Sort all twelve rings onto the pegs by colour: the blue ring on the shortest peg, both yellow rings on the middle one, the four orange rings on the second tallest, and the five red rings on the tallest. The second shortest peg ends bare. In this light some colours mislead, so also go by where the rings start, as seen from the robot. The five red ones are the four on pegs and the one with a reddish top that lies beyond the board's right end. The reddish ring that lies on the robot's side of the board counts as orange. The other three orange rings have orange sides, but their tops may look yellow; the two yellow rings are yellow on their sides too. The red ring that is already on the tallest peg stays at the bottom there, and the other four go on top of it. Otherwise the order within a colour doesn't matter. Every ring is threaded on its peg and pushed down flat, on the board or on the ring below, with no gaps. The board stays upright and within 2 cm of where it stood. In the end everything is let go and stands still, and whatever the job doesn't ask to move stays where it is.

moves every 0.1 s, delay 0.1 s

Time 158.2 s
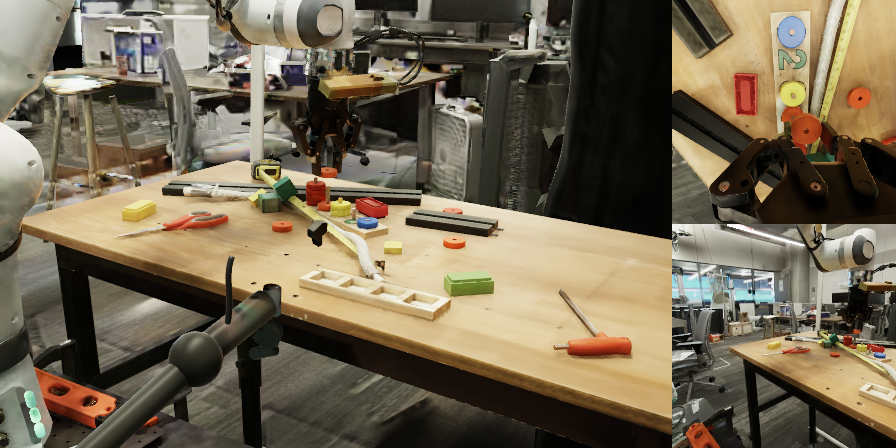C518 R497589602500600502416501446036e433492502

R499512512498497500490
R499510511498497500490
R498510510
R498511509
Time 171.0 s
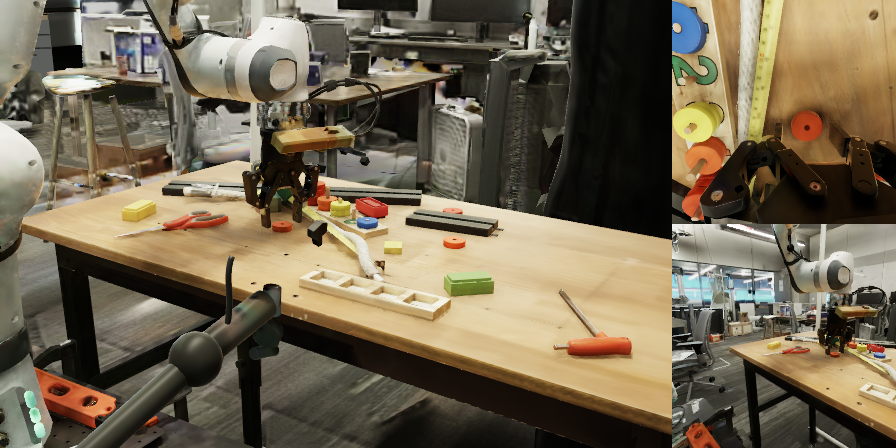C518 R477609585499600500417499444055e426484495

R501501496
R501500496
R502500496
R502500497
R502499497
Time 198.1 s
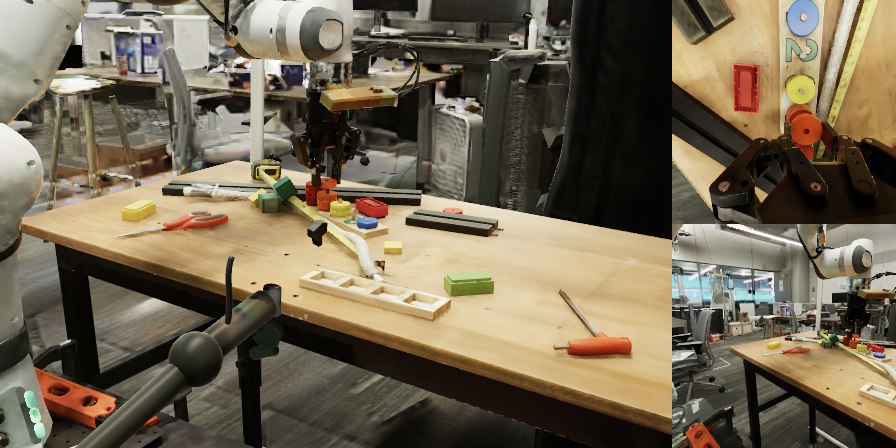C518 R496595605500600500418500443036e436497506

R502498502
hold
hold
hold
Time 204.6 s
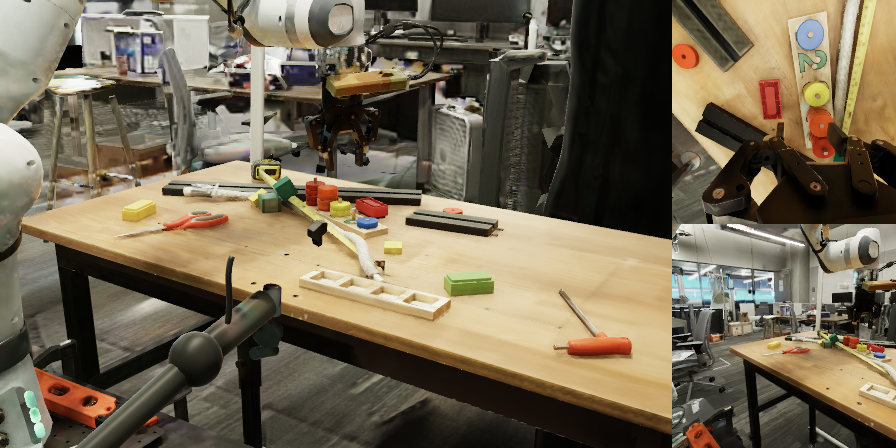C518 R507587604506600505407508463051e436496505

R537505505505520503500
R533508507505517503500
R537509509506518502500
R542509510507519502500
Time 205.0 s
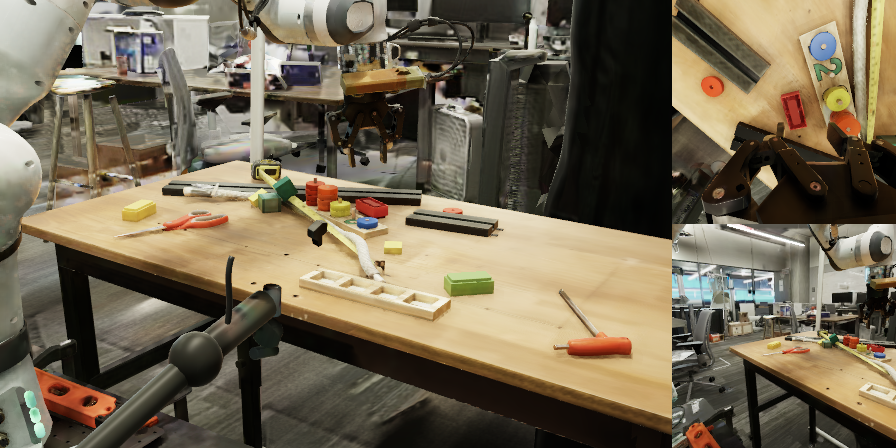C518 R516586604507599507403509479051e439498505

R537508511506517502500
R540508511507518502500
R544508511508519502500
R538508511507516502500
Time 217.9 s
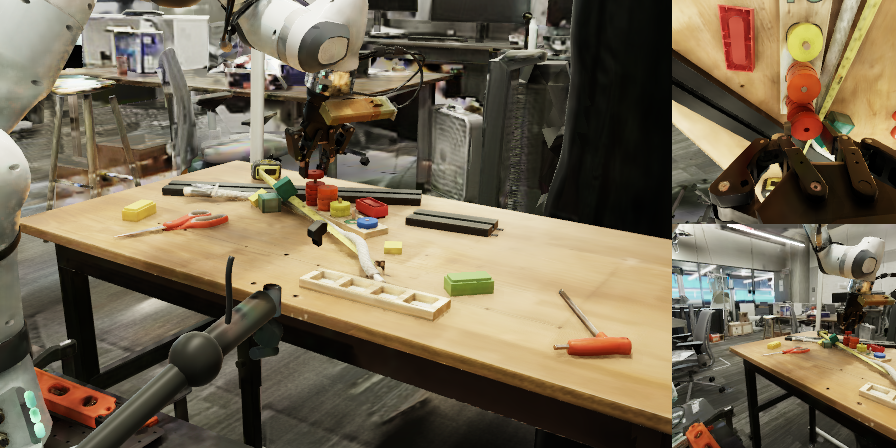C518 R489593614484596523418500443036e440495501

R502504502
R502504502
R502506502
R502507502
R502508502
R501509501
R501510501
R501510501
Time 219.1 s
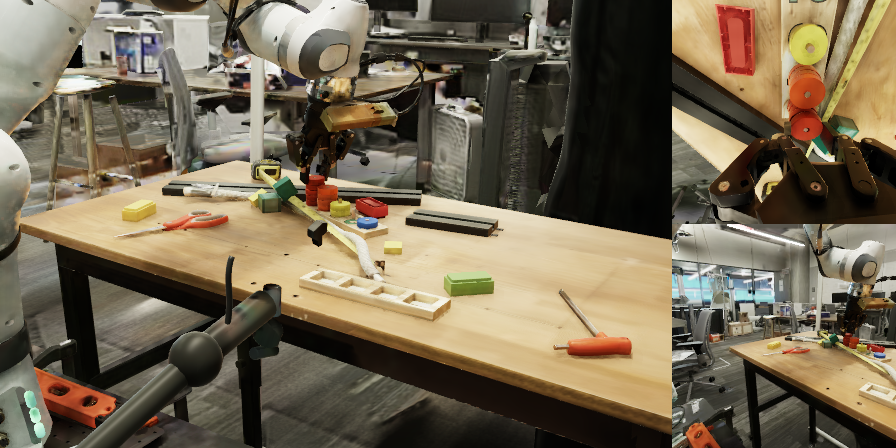C518 R490596614484596524418500443036e441497501

R501502500
R501502500
R501502500
R501502500
hold
R501502500500500500515
R501502500500500500515
R501502500500500500515
R500500501500500500508
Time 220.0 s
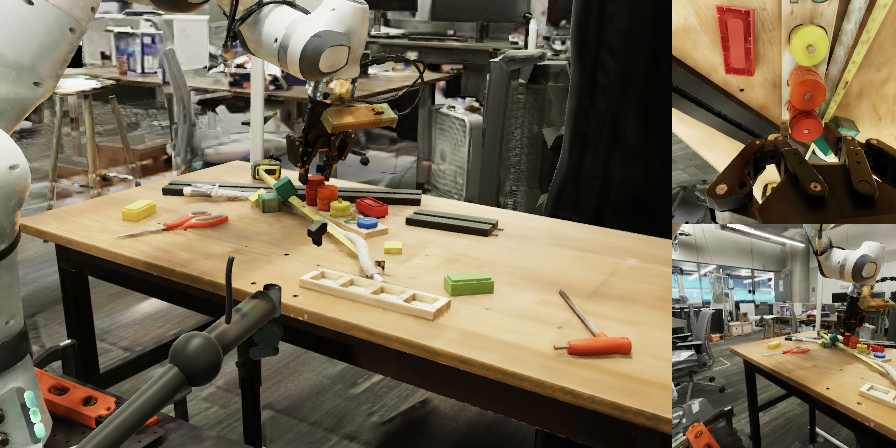C518 R490597614484596523418500443047e441497502

R499495501
R499492501
R499492501
R498494500
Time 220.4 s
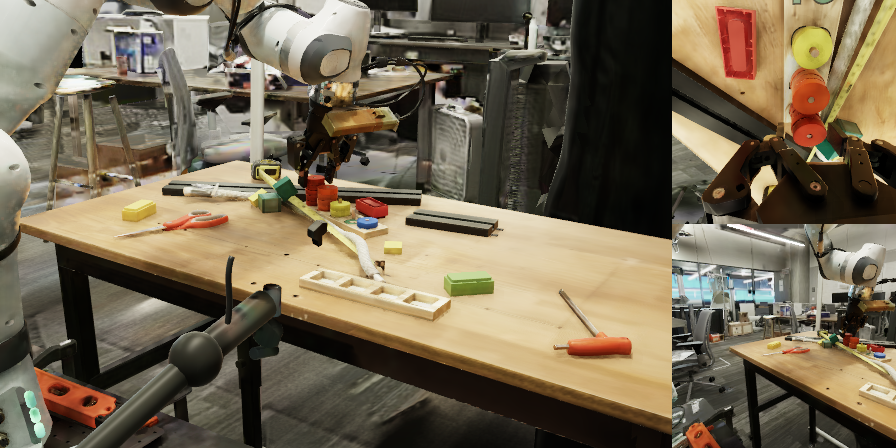C518 R491598615484596524418500443051e441498502

R497496499
R496497498
R496498498
R495490497
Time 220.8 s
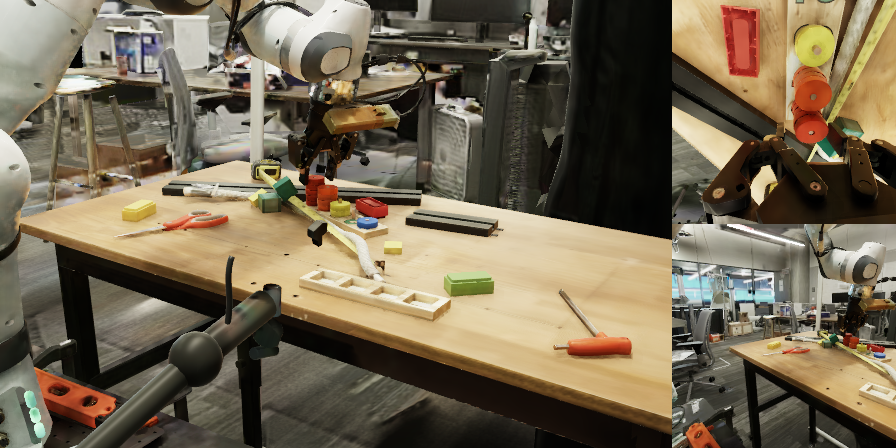C518 R491597615485596524418501443051e441497502

R495483495
R496474494
R497469494
R495467491499501501532
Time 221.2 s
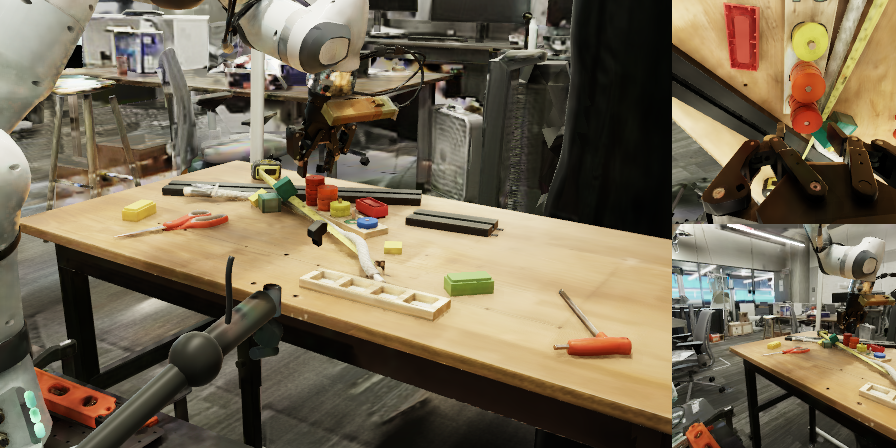C518 R490592615485596524418501442051e440495501

R494467489499501502532
R491470484500502502529
R488472479500503502520
R485479476500503503511
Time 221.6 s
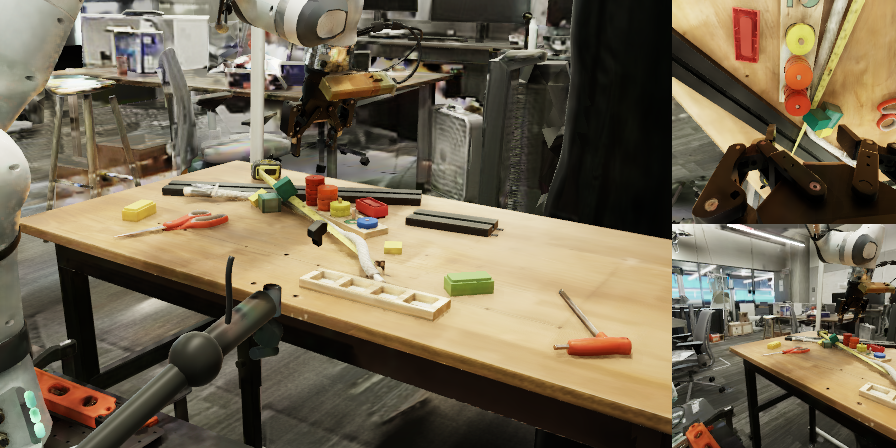C518 R489582613486596523419502441075e437491498

R484485475500503503500
R484490477500502503500
R486494480500502503500
R488496483500502503500
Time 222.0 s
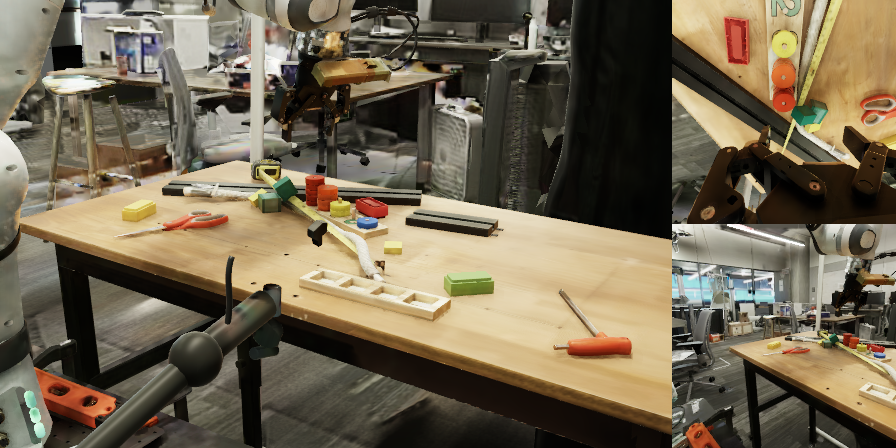C518 R486576607486596523418502442082e433486494

R491498488501502503500
R492498489501501502500
R492498489
R491497489
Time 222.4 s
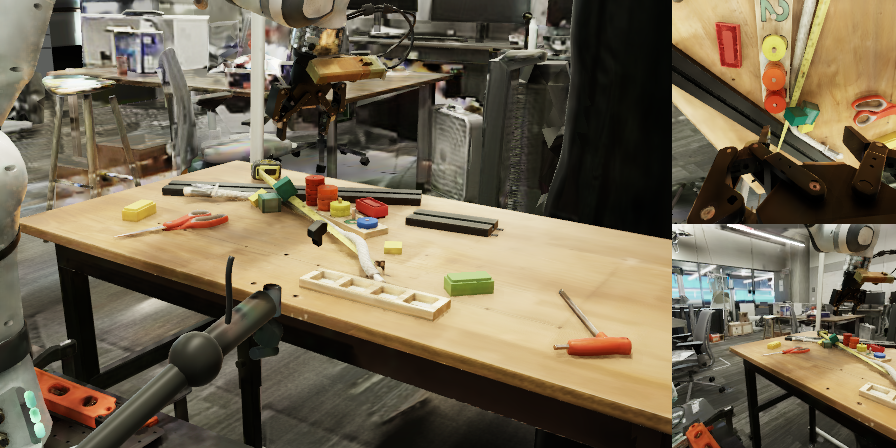C518 R485575604486596522418501443082e431484491

R492497489502501502500
R494498492502501502500
R496499494502501502500
R497500496502501502500
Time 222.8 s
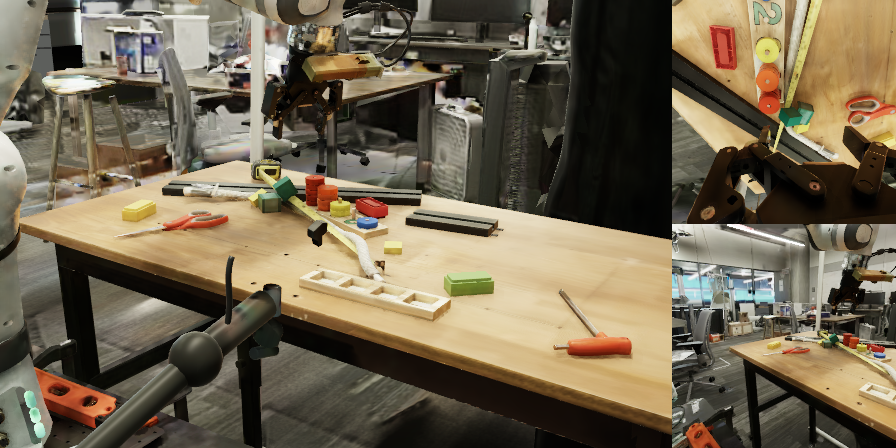C518 R483574602486597522418501443082e430482490

R497501497502501502500
R497501498502501502500
R498501498502501502500
hold
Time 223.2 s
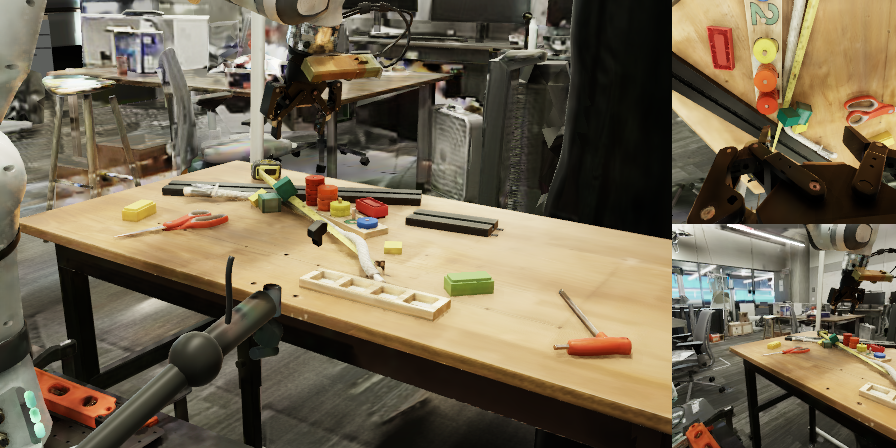C518 R482574602484596522418500443082e429482489

hold
hold
hold
hold
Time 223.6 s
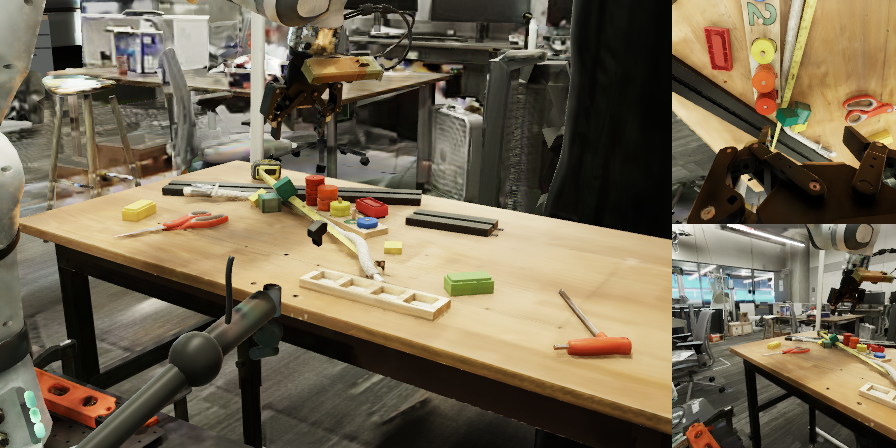C518 R482574601484596523418500443082e429482489

hold
hold
hold
hold
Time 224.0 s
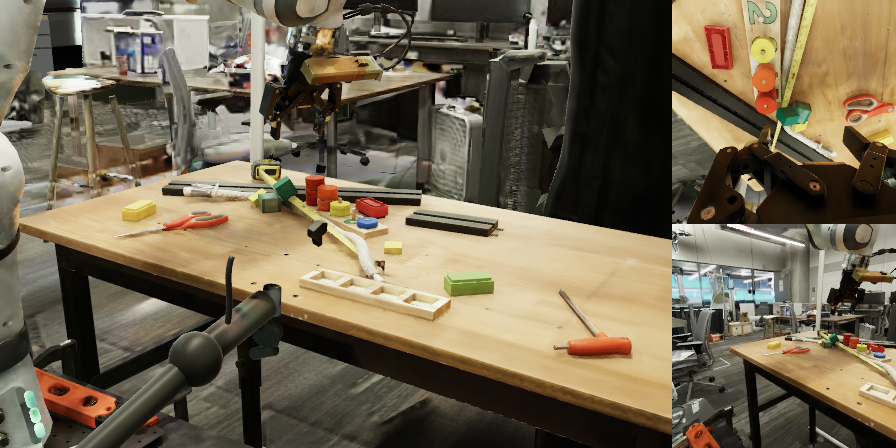C518 R482574601484596523418500443082e429482489

hold
hold
hold
hold
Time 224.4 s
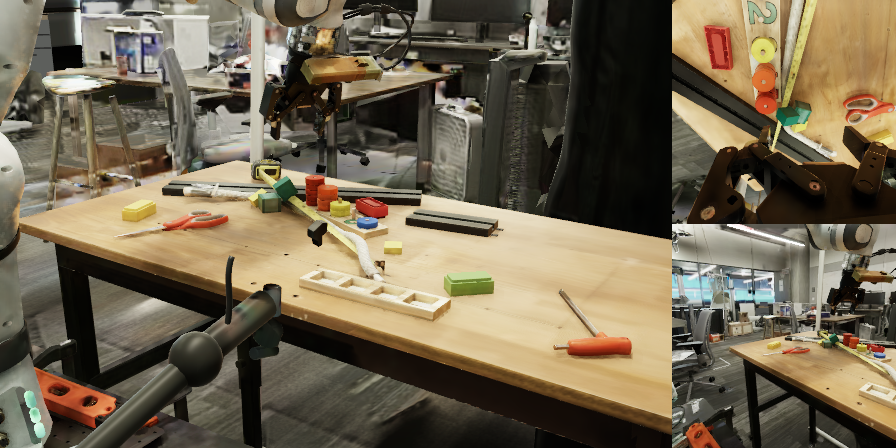C518 R482574601484596523418500443082e429482489

hold
hold
hold
hold
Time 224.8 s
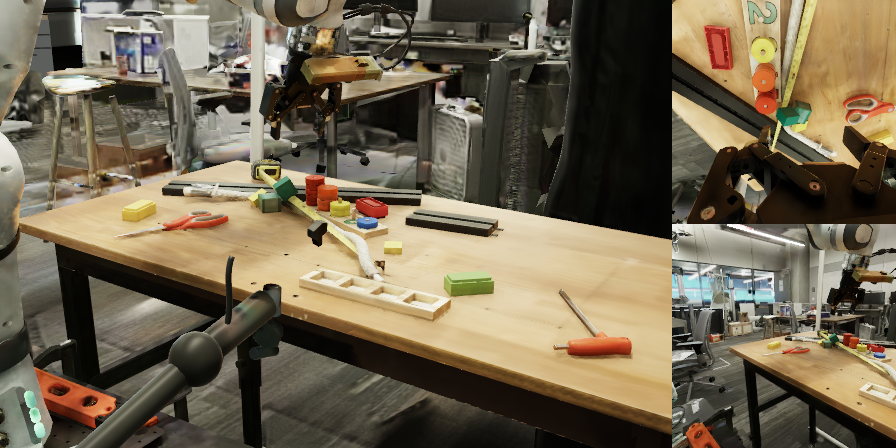C518 R482574601484596523418500443082e429482489

hold
hold
hold
hold
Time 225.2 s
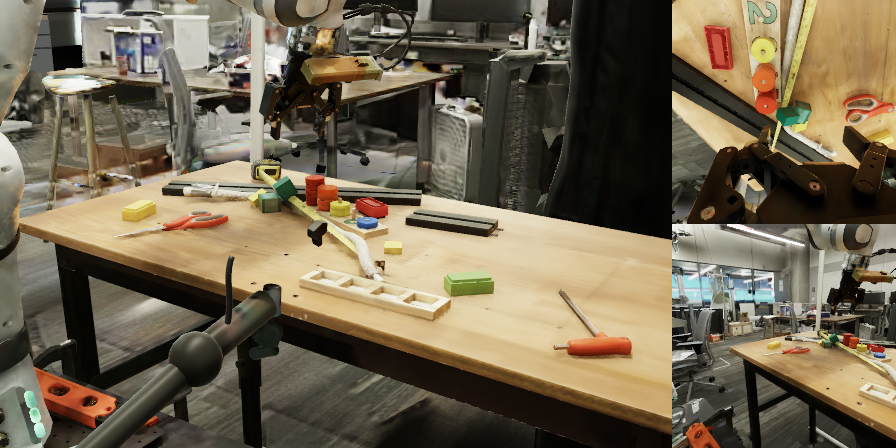C518 R482574601484596523418500443082e429482489

done
